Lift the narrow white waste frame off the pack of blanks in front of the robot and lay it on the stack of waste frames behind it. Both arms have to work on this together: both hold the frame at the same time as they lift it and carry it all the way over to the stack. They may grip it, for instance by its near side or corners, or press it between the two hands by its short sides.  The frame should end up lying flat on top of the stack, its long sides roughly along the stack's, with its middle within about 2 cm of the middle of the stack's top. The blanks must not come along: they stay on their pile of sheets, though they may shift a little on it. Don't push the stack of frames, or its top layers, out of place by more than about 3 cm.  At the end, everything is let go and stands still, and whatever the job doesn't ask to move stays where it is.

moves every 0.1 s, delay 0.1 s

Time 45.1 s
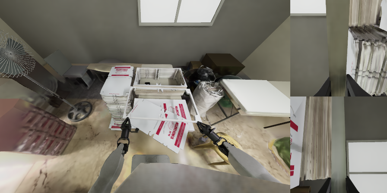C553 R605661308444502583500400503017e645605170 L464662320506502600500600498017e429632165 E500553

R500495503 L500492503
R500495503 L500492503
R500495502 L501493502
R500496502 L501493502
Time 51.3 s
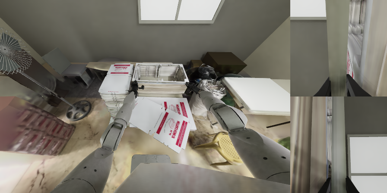C553 R610662420443501582500400501017e600607291 L468663430506500600500600500018e453634271 E500553

hold
hold
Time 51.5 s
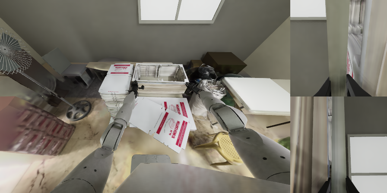C553 R610662420443501582500400501017e600607291 L468663430506500600500600500018e453634271 E500553

R501498501492500500514 L500499501491500500514
R500496502483500501509 L500497502483500501510
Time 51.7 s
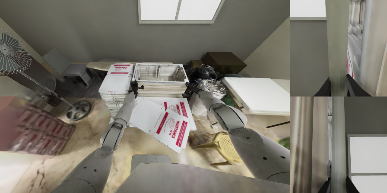C553 R610663420443502582500400502018e599606292 L468663430507502600500600498018e453633271 E500553

R499488504479500501516e538539450 L500491502479500501516e487502499
R498485506476500501508e548554438 L497491502480500501508e486504503
